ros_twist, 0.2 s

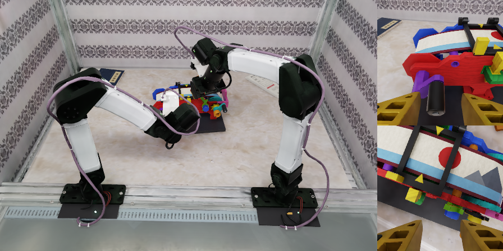R 323 -45 169, 43 23 -87, 47 -88 0, 34. L 270 71 120, 94 12 -33, 12 -99 0, 36. Camera -534 -14 820, 73 2 -69, 2 -100 0

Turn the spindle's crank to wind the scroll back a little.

right_twist: {linear: {x: 0.000, y: 0.000, z: 0.000}, angular: {x: 0.00, y: 0.00, z: 0.00}}
right_gripper: {position: 0.034}
left_twist: {linear: {x: 0.004, y: 0.007, z: -0.003}, angular: {x: 0.00, y: 0.00, z: 0.02}}
left_gripper: {position: 0.036}
